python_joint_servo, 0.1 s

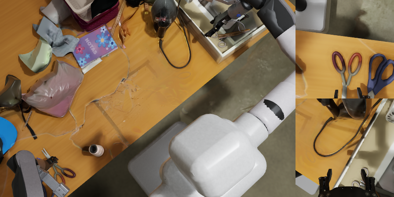R joints -1 79 4 -87 29 58 66, 399 -455 149, 27 31 -91, 43 -89 -18, 70. L joints -103 73 127 -84 45 -61 -36, 369 449 58, 1 0 -100, -16 99 0, 46. Camera 103 146 1241, 20 -16 -97, -63 -78 0
right.servo_j([-0.010, 1.383, 0.072, -1.510, 0.513, 1.016, 1.153])
right.gripper.move(0.070)
left.servo_j([-1.801, 1.273, 2.213, -1.470, 0.778, -1.070, -0.625])
left.gripper.move(0.046)

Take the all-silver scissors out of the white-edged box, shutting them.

right.servo_j([0.035, 1.515, -0.067, -1.385, 0.536, 1.025, 1.158])
